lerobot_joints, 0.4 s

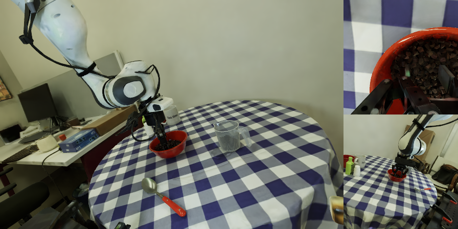R joints 15 35 -13 -126 16 160 38, 537 0 32, 0 -1 -100, 75 66 -1, 45. Camera 88 -415 343, 77 57 -29, 50 -82 -30
{"j1.pos": 14.6, "j2.pos": 34.5, "j3.pos": -12.6, "j4.pos": -126.4, "j5.pos": 15.9, "j6.pos": 159.5, "j7.pos": 37.7, "grip.pos": 51}

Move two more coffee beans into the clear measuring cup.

{"j1.pos": 14.3, "j2.pos": 35.3, "j3.pos": -12.4, "j4.pos": -125.1, "j5.pos": 16.0, "j6.pos": 159.1, "j7.pos": 37.3, "grip.pos": 50}
